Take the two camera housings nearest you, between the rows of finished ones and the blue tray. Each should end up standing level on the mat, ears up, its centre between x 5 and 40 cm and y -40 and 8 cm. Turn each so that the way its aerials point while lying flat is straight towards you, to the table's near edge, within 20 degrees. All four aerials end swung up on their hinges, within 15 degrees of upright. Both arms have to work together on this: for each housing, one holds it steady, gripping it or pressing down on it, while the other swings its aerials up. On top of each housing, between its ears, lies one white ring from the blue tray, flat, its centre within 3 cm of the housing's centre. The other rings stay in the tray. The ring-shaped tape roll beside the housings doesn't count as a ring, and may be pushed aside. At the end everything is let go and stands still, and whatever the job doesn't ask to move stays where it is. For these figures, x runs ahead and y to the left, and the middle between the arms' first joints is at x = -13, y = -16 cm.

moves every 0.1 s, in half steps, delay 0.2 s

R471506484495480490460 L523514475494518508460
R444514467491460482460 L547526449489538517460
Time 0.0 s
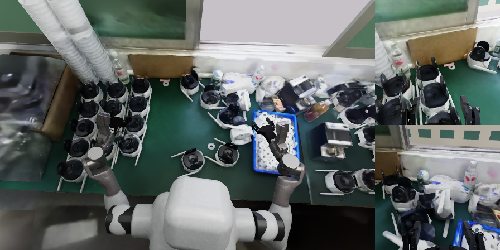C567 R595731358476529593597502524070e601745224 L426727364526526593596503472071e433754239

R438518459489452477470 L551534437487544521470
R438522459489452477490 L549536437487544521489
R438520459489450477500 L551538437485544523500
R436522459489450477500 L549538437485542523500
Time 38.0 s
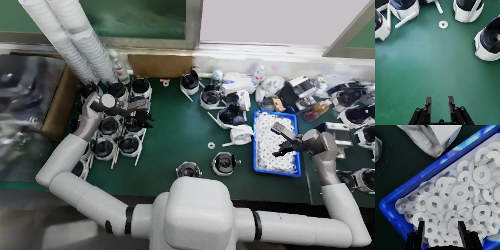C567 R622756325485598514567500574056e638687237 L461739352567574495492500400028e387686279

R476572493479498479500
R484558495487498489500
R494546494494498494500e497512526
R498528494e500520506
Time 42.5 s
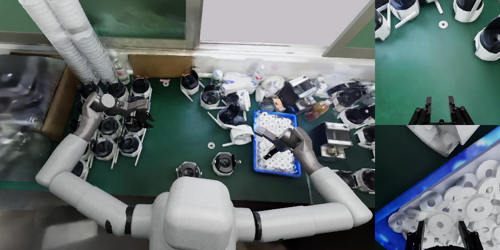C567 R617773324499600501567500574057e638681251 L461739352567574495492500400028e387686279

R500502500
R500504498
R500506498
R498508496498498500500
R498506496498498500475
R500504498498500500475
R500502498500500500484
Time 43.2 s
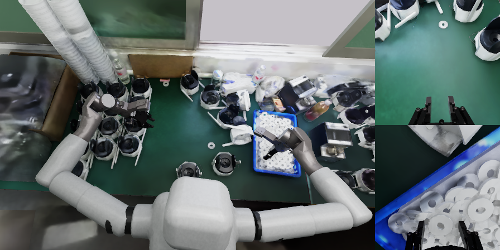C567 R617774324499600501567500574053e638681251 L461739352567574495492500400028e387686279

R500502498500500500492
R500502498500500500492
R500502498498500500492
R500472498500500502490
R498442498502500504490
R492402506515498513490
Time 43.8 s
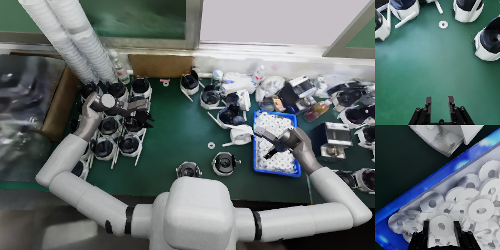C567 R617773324499600500567500574040e638682250 L461739352567574495492500400028e387686279

R488378509523496521490
R495418510517500515490
R499468510508502506490
R500496502
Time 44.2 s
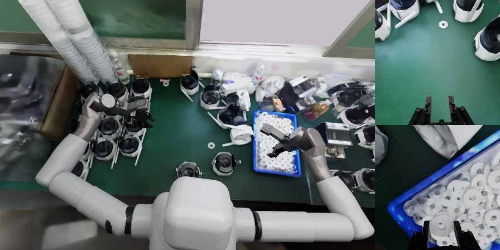C567 R615756323490599507565501576040e639684241 L461739352567574495492500400028e387686279

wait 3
R456470504511500511490
R412444509519502521490
R396448502515490515490
R399466489506478504490
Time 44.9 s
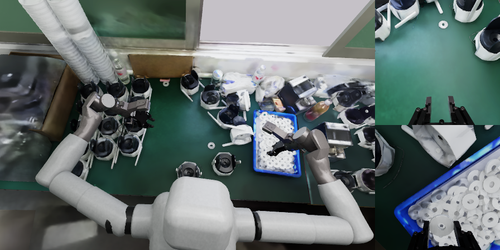C567 R610751324484598513566501575040e639686238 L461739352567574495492500400028e387686279

R401486477496466492490
R402496471489458485490
R402504465485454483490
R404508463483454483490
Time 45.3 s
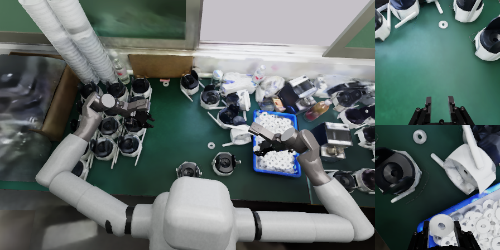C567 R590745322480597512553500585040e638683243 L461739352567574495492500400028e387686279

R404508463485454483490
R404506465487454481490e454446613
R404506465485454481490
R402508463483454483490
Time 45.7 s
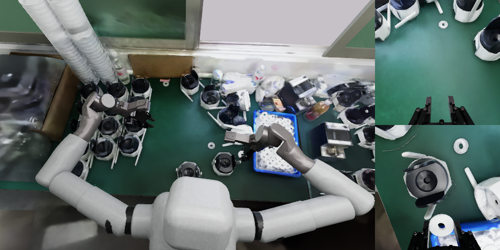C567 R570745315490599497525506597040e633671261 L461739352567574495492500400028e387686279

R441506479491472490490
R480504493498490496490e477482523
Re494490502
hold
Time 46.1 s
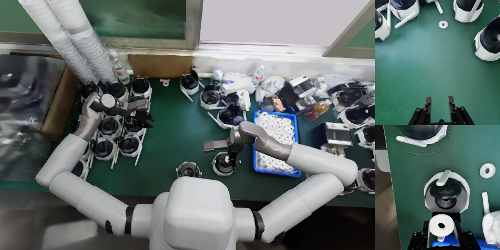C567 R556746309500599488502512599040e623663279 L461739352567574495492500400028e387686279

hold
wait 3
R500526506
R501552510502500500490
R502572504510496501490
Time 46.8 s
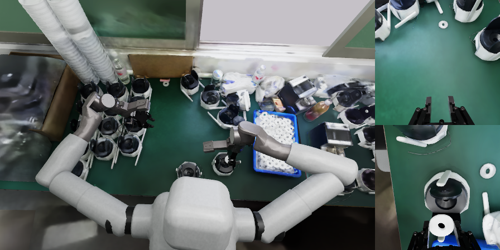C567 R556747310501599488502512599040e623663280 L461739352567574495492500400028e387686279

R500580498516492503490e514536495
R499570488512492503490e512528495
R501554486506494502490
R501540490
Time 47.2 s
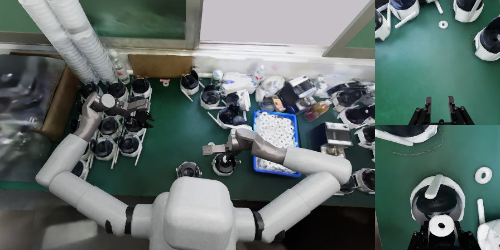C567 R556760312500600498499502600040e624669281 L461739352567574495492500400028e387686279

R500532492
R500518496
R500508498
hold
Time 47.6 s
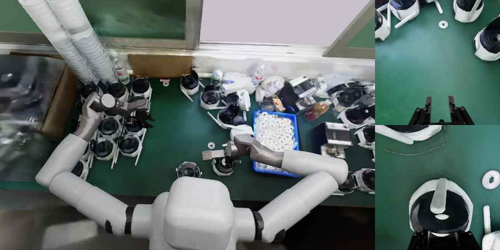C567 R556768311499600500497500600040e624673281 L461739352567574495492500400028e387686279

hold
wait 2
R500500500500500500517
R500498500500500500517
R500476500498500500513
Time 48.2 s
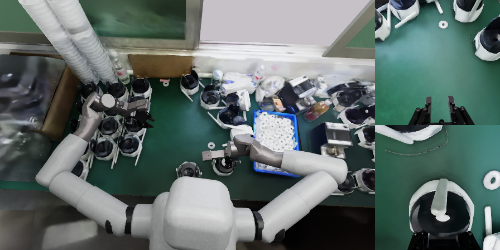C567 R556768311499600500497500600041e624673281 L461739352567574495492500400028e387686279

R500454500
R498418502492500500500
R498394502486500499500
R513396521492508500500e493426474
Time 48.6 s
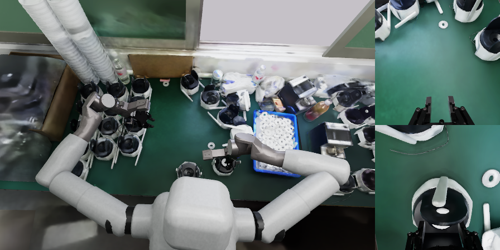C567 R556762310500600496497504600056e624669280 L461739352567574495492500400028e387686279

R530410528496514504500e506440458
R572450544507534514500
R603482561517550521500
R619502562519558525500
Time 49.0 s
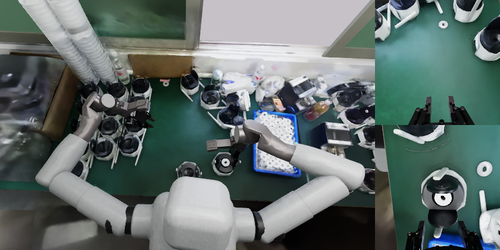C567 R560745313497599490504510599056e625660273 L461739352567574495492500400028e387686279

R617502562517558527500
R617504560517556527500
R619504560517556525500
R615512550511546515500
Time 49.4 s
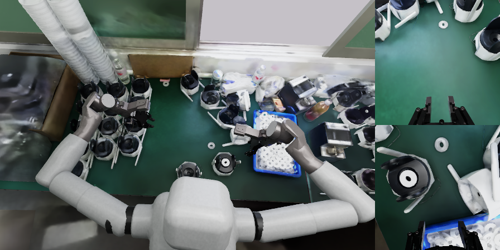C567 R583744325480598507539501592056e636672253 L461739352567574495492500400028e387686279

R612518542506534508500
R604528531498520498500
R599536521492512492500
R595540515487506489500e498492530
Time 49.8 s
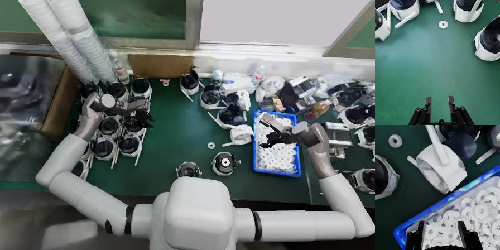C567 R606747335476595520563499578056e638681244 L461739352567574495492500400028e387686279

R597540513487506487500e496494536
R554530505492504494500
R518512499
hold
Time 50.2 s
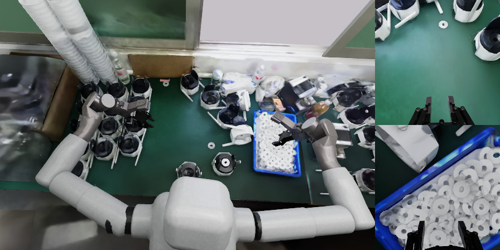C567 R624754338484597515567499575056e638680248 L461739352567574495492500400028e387686279

hold
hold
R490530507491500490500
R485562513481500481500
R482576509477498477500
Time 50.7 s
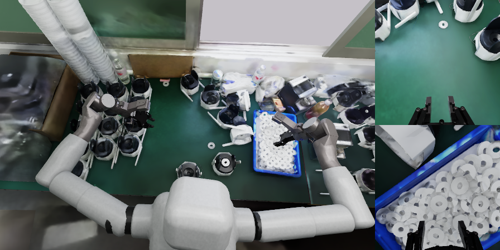C567 R625756339485598514567500574056e637679251 L461739352567574495492500400028e387686279

R486574507481498479500
R492560502489498489500
R496546498494500496500
R502528496
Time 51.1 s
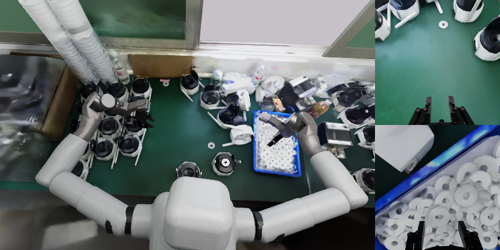C567 R622768341498600502567500574056e634676264 L461739352567574495492500400028e387686279

R500514498e500514502
R500508500
R500508498
R502506498500500500477
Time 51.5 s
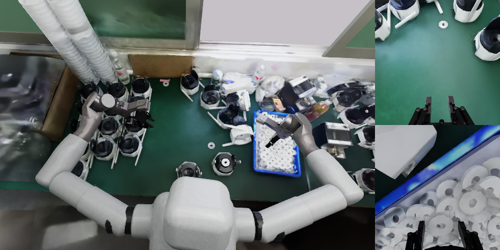C567 R622773341499600500567500574056e633678267 L461739352567574495492500400028e387686279

R502504500500500500476
R504504498500500498484
R504502498500500498492
R504502498500500500492
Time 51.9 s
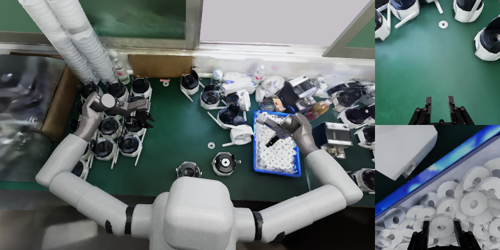C567 R622774341499600501567500574041e633678267 L461739352567574495492500400028e387686279

R504502498500500500492
R502470498502500502490
R502440498
R494402504513498513490
R488380505521496521490
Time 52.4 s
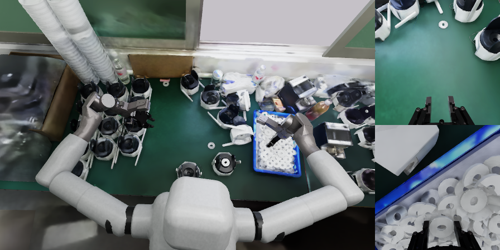C567 R622771340498600500567501575041e634678264 L461739352567574495492500400028e387686279

R496420504517500515490
R498468506508500506490
R498496500
hold
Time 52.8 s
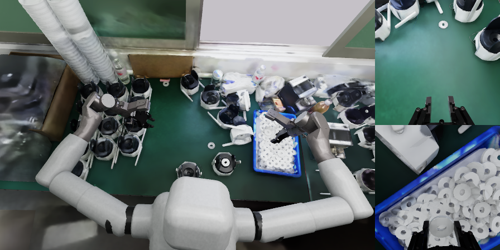C567 R621754341489599509566500575041e637677255 L461739352567574495492500400028e387686279

hold
R452476493509492512490
R407456485517484523490
R383452478517480521490
R382460472513480513490
